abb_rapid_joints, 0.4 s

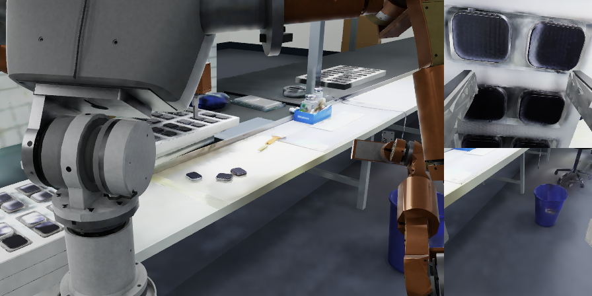R joints 98 -89 -63 -118 25 31 -7, 420 -459 100, 93 -1 -37, -2 -100 -4, 84. L joints 1 106 -73 -66 -13 121 -28, 534 98 143, 2 -3 -100, -32 -95 2, 53. Camera -713 -335 500, 91 24 -34, 25 -97 0
T_ROB_R: MoveAbsJ [97.7,-88.7,-63.3,-117.8,24.7,31.2,-7.2], vmax, fine, tool0;
T_ROB_R: g_MoveTo 83.6;
T_ROB_L: MoveAbsJ [0.9,106.1,-73.5,-65.8,-12.9,120.9,-28.0], vmax, fine, tool0;
T_ROB_L: g_MoveTo 53.1;

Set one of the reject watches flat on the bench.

T_ROB_L: MoveAbsJ [-2.2,106.2,-68.7,-57.6,-18.5,116.0,-27.2], vmax, fine, tool0;
T_ROB_L: g_MoveTo 52.7;
